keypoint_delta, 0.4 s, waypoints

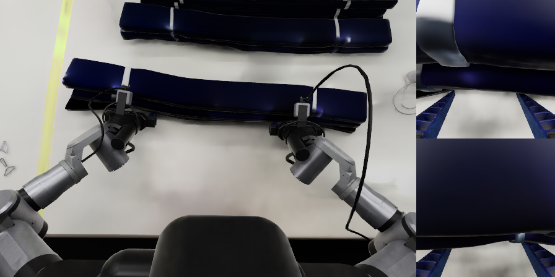R 284 966 293, 2 76 65, 100 0 -4, 103. L -252 965 333, 9 75 66, 99 0 -13, 102. Camera 1003, 0 97 24, 100 0 0

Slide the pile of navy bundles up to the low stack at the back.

R502503548496489510505490510 L502504545503491511494490510
